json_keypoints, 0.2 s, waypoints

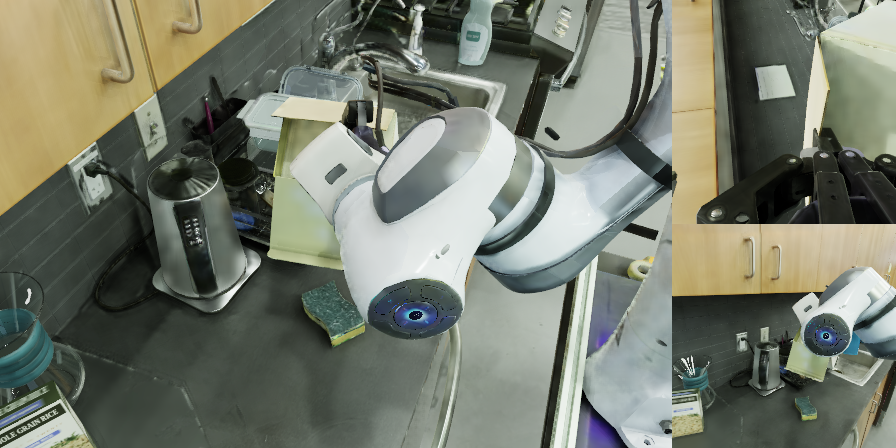R 435 -22 409, 46 -87 -19, -2 20 -98, 2. Camera 241 528 801, 26 -67 -69, -93 -36 0
{"arm": {"points": [380.7, 82.7, 431.7, 435.7, -23.9, 420.0, 435.2, -19.4, 398.0]}}

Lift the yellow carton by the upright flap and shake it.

{"arm": {"points": [386.2, 108.3, 469.4, 442.5, 12.6, 422.8, 440.5, 22.1, 405.3]}}
